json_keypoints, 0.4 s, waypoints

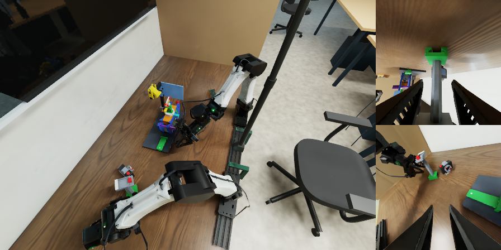R 288 138 124, 54 73 -42, 62 -69 -38, 29. L 401 413 81, 44 -56 -70, 80 60 2, 51. Camera 117 508 782, 19 -59 -79, -95 -31 0
{"right": {"points": [222.4, 51.4, 174.3, 272.3, 155.4, 133.0, 303.1, 121.6, 114.5]}, "left": {"points": [349.0, 480.3, 165.0, 430.0, 434.8, 81.1, 373.0, 391.7, 79.9]}}

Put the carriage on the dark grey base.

{"right": {"points": [222.4, 51.3, 174.5, 272.4, 155.2, 133.0, 303.0, 121.5, 114.6]}, "left": {"points": [350.4, 476.4, 159.5, 430.1, 430.5, 74.3, 372.1, 387.1, 74.2]}}
